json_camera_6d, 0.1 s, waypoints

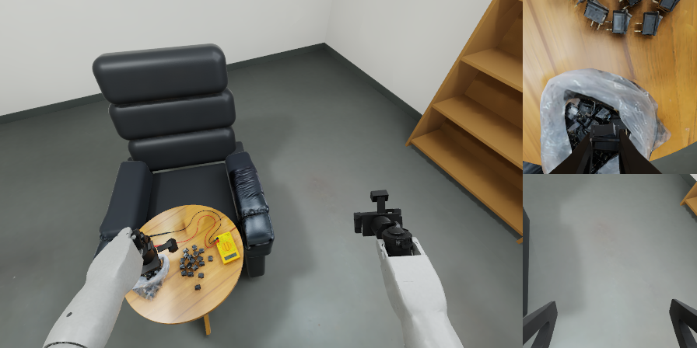R 359 131 843, 11 -22 97, 99 -10 -13, 89. L -386 334 934, 0 63 78, 47 69 -55, 20. Base. Camera 1022, 0 -63 -78
{"right": {"position": [0.359, 0.131, 0.843], "rotation": [-0.127, -0.971, -0.202, 0.986, -0.101, -0.132], "gripper": 0.089}, "left": {"position": [-0.386, 0.334, 0.934], "rotation": [0.882, -0.369, 0.293, 0.471, 0.686, -0.555], "gripper": 0.020}, "base": [0.000, 0.000, 0.000]}

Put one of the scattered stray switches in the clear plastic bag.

{"right": {"position": [0.359, 0.131, 0.843], "rotation": [-0.127, -0.971, -0.202, 0.986, -0.101, -0.132], "gripper": 0.089}, "left": {"position": [-0.391, 0.328, 0.939], "rotation": [0.894, -0.351, 0.279, 0.449, 0.694, -0.563], "gripper": 0.003}, "base": [0.000, 0.000, 0.000]}
